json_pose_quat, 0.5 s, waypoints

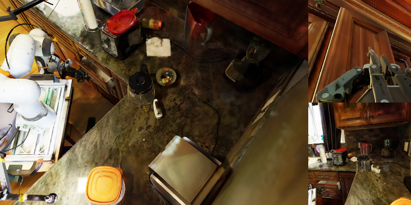R 149 418 80, 93 -32 -19, -30 -36 -88, 12. Camera 635 -477 1446, 1 45 -90, 100 -2 0
{"arm": {"position": [0.149, 0.418, 0.080], "rotation": [0.244, -0.580, 0.508, -0.588], "gripper": 0.012}}

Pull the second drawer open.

{"arm": {"position": [0.141, 0.410, 0.080], "rotation": [0.240, -0.581, 0.516, -0.583], "gripper": 0.032}}
